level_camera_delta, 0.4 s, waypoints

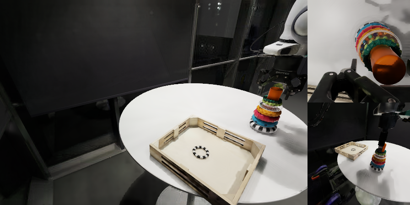R 480 283 549, -1 100 2, 79 2 -61, 79. Camera 444, -2 47 88, 100 4 0

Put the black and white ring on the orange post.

R482453491499500500501
